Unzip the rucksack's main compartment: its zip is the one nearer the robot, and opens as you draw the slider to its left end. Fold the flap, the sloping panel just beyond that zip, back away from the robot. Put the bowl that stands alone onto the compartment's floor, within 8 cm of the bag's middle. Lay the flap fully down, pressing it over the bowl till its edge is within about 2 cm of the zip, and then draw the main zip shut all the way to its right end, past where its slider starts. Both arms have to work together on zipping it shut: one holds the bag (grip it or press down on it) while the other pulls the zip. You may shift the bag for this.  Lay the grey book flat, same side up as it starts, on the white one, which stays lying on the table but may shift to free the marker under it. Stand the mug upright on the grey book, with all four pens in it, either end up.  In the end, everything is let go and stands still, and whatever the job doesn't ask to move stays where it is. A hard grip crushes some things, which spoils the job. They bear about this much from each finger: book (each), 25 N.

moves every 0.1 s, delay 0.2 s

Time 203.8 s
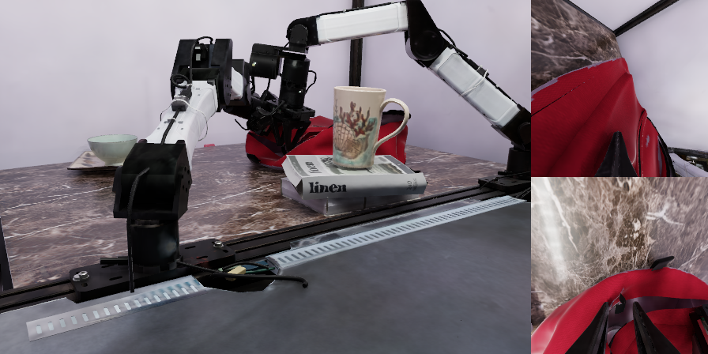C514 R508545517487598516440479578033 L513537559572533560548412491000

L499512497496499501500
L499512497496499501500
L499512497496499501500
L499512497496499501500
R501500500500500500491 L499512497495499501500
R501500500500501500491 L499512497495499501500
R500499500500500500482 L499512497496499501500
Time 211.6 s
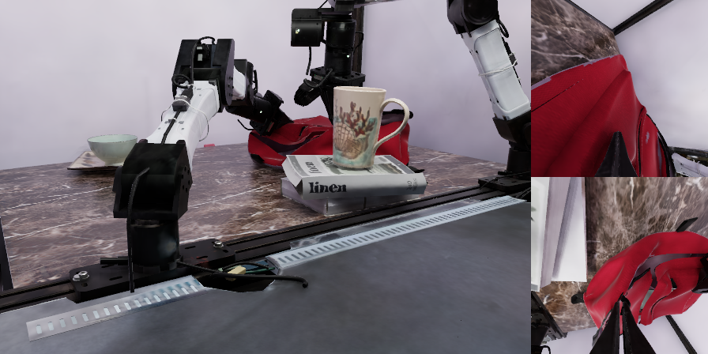C514 R535526504498597526437479575006 L514537559573533560548413490000

R496502500 L492512499495498501500
R495502500 L492512499495498501500
R495502500 L493512499495498501500
R496502500 L493512498495499500500
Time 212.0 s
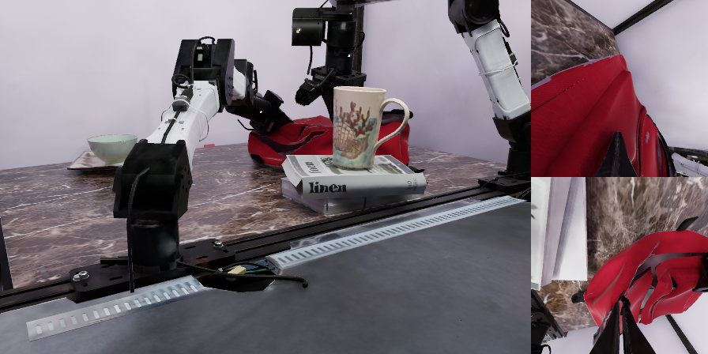C514 R535526504498597526437479575006 L514537559573533560548413490000

R496502500 L493512498495499500500
R496502500 L493512498495499500500
R496502500 L492512499495498501500
R496502500 L492512499495498501500
R496502500 L492512499495498501500
R502500500496500501495 L493512499495499500500
R507499499493498501495 L493512498495499500500
R513497499491497501495 L493512498495499500500
R519495499489497500495 L492512499495498501500
R525493501487498499495 L492512499495498501500
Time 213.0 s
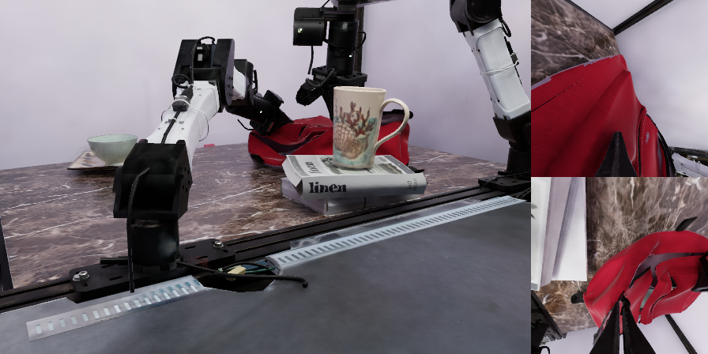C514 R536526504496596526436477574006 L514537559573533560548413490000

R528493501485499498495 L492512499495498501500
R530493503485499498495 L493512499495498501500
R532493505484500499495 L493512499495499500500
R534494507486500499495 L493512498495499500500
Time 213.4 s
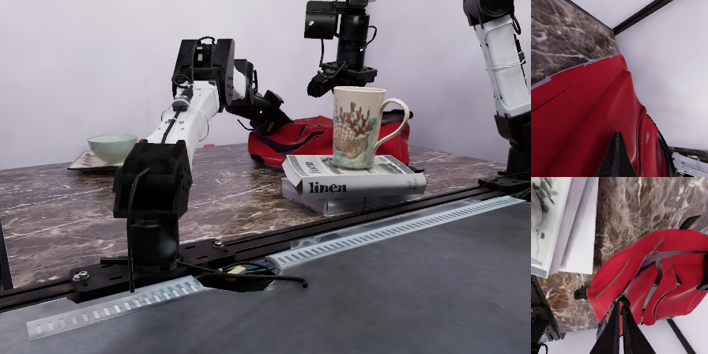C514 R542523504494598518435483574006 L514537559573533560548413490000

R534495509487500499495 L493512499495498500500
R532496510489500498495 L492512499495498501500
R531498511489499498495 L492512499495498501500
R531499512490499499495 L492512499495498501500
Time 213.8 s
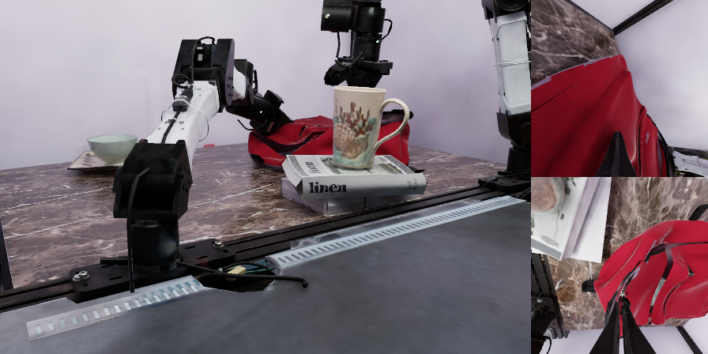C514 R551520507492599508435489575006 L514537559573533560548413490000

R531500514490498499495 L493512498495499500500
R530501515490499499495 L493512498495499500500
R525503515490499500495 L493512499495499500500
R517503510491499500495 L492512499495498501500
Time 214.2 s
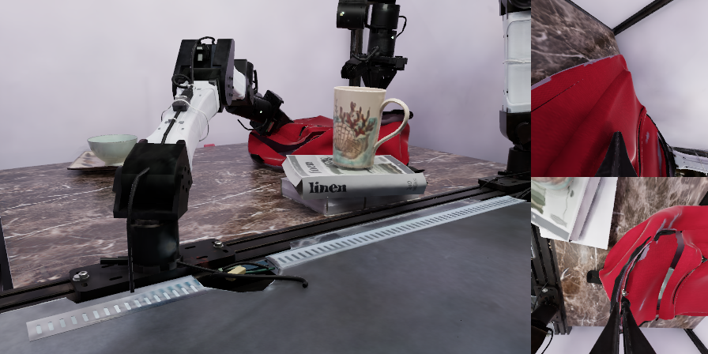C514 R560519512493600502435494576006 L514537559573533560548413490000

R512504508492499501495 L492512499495498501500
R507504506492498502495 L492512499495498501500
R506504505492498503495 L493512499495498501500
R503504503492498503495 L493512498495499500500
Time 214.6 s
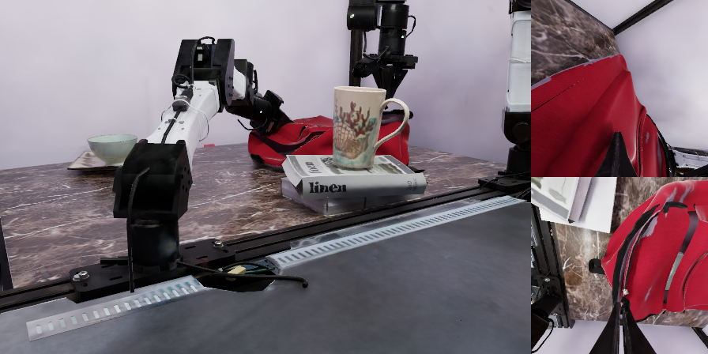C514 R567519516495600500437497577006 L514537559573533560548413490000

R500503501492498503495 L493512498495499500500
R499503500491498504495 L493512498495499500500
R499503500491498504495 L492512499495498501500
R499503500491499504495 L492512499495498501500
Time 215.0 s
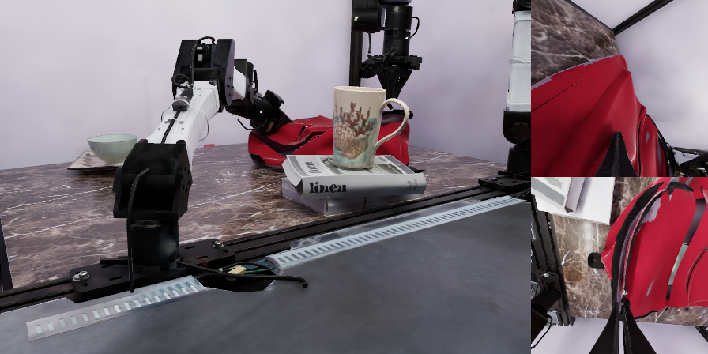C514 R569519519496600499437498578006 L514537559573533560548413490000

R498502499491499505495 L492512499495498501500
R495502496491498505495 L493512499495498500500
R493501494491498506495 L493512499495499500500
R491501492492498506495 L492512499495499500500
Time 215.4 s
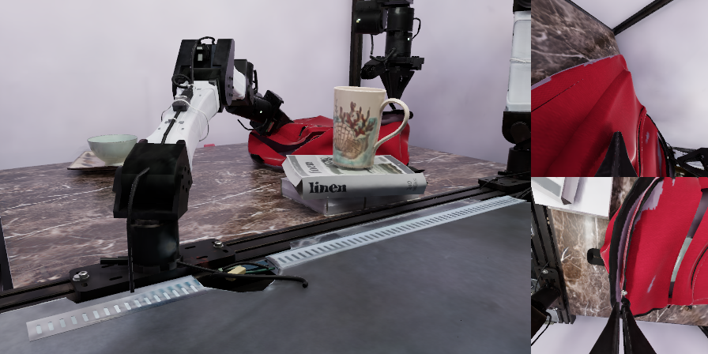C514 R572520522497600498438499579006 L514537559573533560548413490000

R491500491492498506495 L493512499495498501500
R491501491492498506495 L492512499495498501500
R491500491492498506495 L492512499495498501500
R491500491492498505495 L493512498495499500500
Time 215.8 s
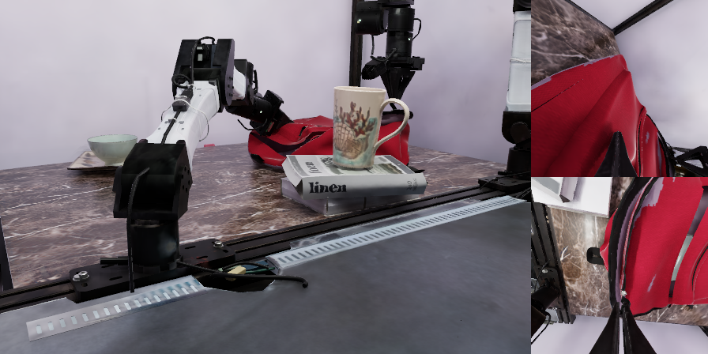C514 R572520522497600498438499578006 L514537559573533560548413490000

R491501491493498505495 L493512498495499500500
R491500492493499505495 L493512499495498500500
R491501492494499504495 L492512499495498501500
R492500492494500504495 L492512499495498501500
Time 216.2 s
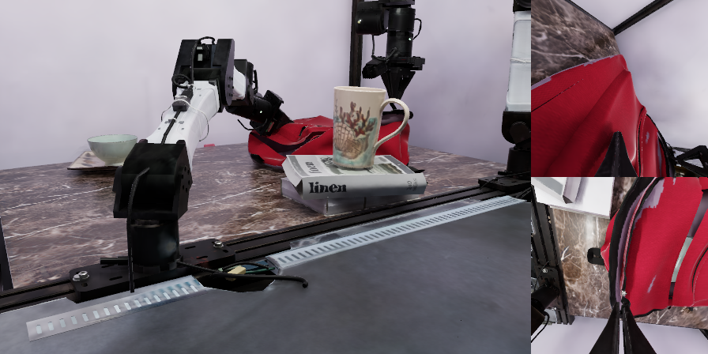C514 R572520522496600496437500578006 L514537559573533560548413490000

R492501492495499503495 L493512499495498501500
R493501494496499502495 L493512499495499500500
R495501495497499501495 L492512499495499500500
R496501497 L493512499495499500500
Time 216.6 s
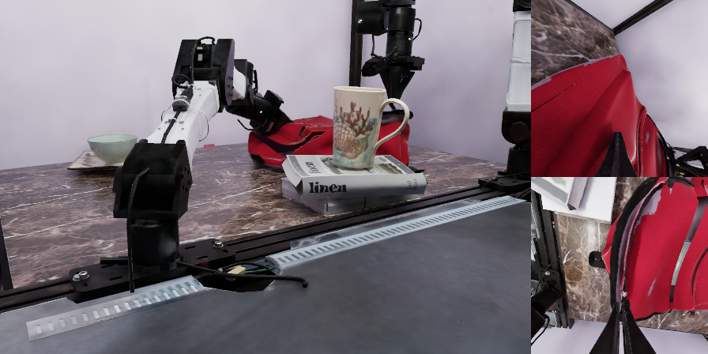C514 R571520521493599493437501578006 L514537559573533560548413490000

R498502498 L492512499495498501500
R499502499 L492512499495498501500
R499502499 L492512499495498501500
L492512499495498501500
